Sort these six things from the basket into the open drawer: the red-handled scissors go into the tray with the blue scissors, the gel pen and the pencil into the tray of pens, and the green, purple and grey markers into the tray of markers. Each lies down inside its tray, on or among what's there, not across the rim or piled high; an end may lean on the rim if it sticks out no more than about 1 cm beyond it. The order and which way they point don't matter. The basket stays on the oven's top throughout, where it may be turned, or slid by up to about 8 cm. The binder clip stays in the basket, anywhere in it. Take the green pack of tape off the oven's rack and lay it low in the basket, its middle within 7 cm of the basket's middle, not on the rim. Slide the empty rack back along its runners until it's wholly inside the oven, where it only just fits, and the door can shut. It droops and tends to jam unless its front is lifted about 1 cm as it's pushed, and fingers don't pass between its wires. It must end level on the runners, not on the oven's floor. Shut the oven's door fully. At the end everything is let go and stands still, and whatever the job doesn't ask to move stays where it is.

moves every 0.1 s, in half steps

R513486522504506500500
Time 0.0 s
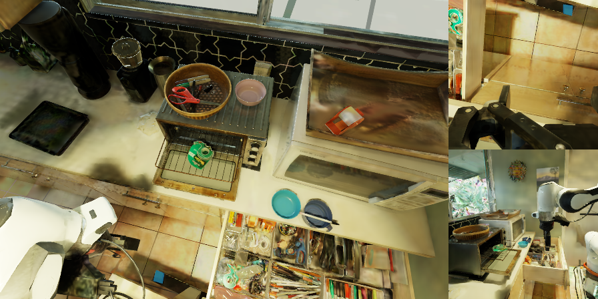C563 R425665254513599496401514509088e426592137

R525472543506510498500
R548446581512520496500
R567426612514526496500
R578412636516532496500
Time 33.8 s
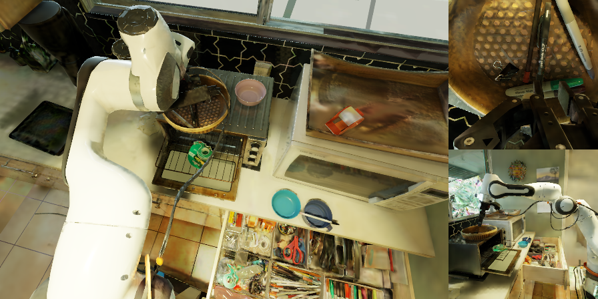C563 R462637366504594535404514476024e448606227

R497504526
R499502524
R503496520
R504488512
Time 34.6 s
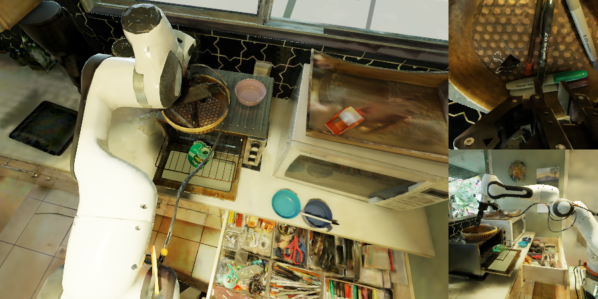C563 R462637370503593537404513475024e449610231

R500502496
R500502496
R500502496
R500502496
R500502496
R500502496
R500502496
R500502496
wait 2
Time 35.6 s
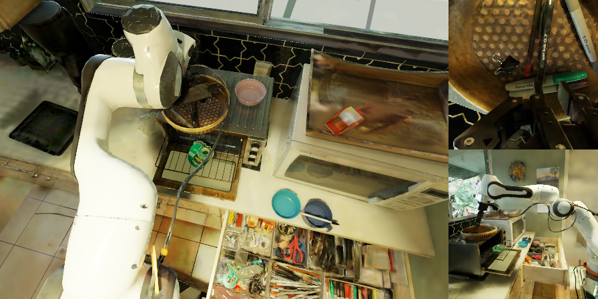C563 R461638370503593536404513475024e449610231

hold
R502498498
R502496498
hold
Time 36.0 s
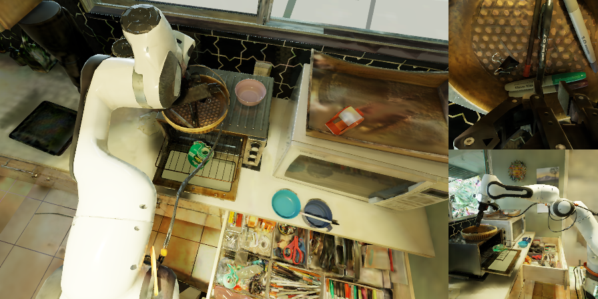C563 R461638370503593536404513475024e449610231

hold
hold
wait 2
R504526506
R506550510
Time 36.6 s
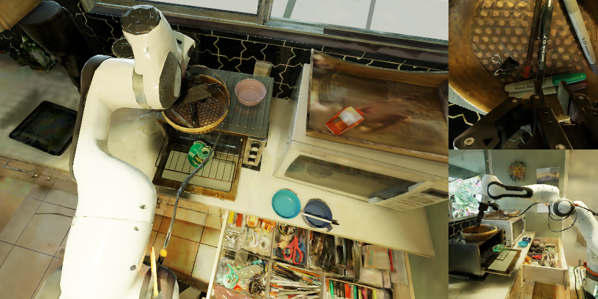C563 R462639370503593536404513475024e449610230

R506570516
R506580516
R504570516
R504558514
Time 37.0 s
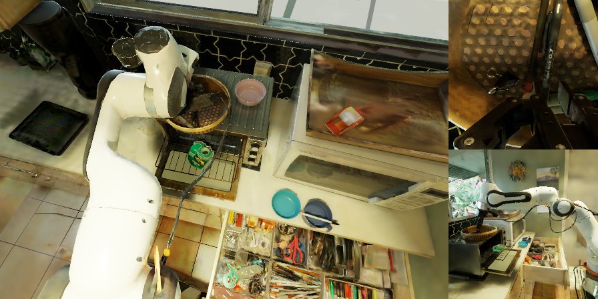C563 R463650372504593535404513475024e450610230

R502542512
R502530512
R500518510
R498508510
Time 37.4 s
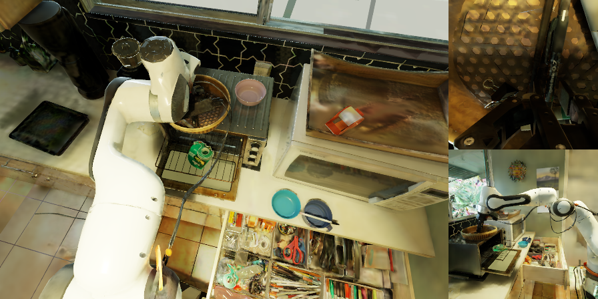C563 R463655372504594535404513475024e450610230

R498502510
R498500508
R498500508502502500476
R498500508502502500476
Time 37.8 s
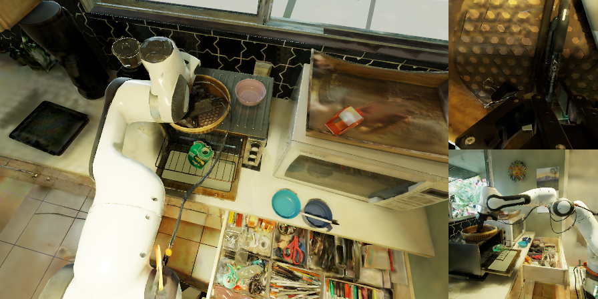C563 R463655373504593536404513475017e450610230

R498502508502502500478
R498502506502502500488
R498502506500502500490
R498502504500502500490
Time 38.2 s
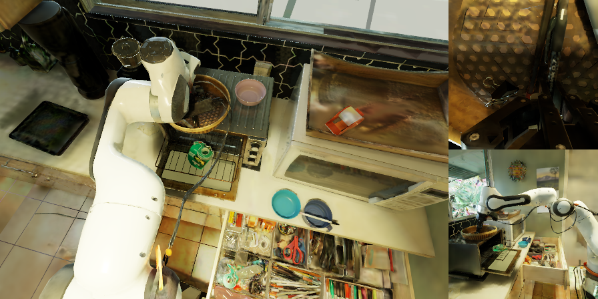C563 R463655373504593536404514475011e450610230

R498502504500502500490
R498502504
hold
hold
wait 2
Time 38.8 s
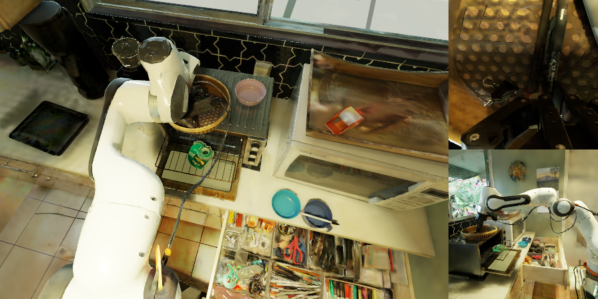C563 R463655373504593536404514476011e450610230

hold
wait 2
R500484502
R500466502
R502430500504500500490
